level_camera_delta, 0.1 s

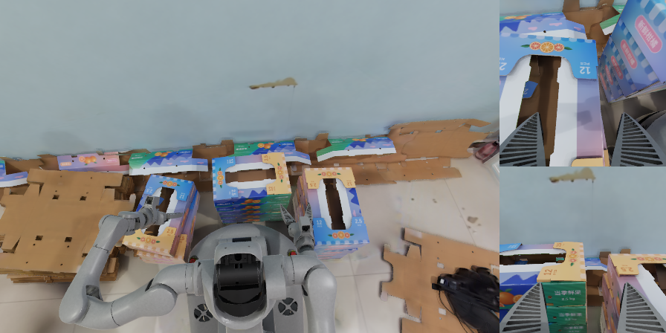R 195 1211 493, -6 37 93, 100 2 6, 119. L -422 1318 503, 20 87 45, 97 -11 -21, 118. Camera 1746, -1 86 50, 100 1 0

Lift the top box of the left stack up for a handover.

L496505498500500500501
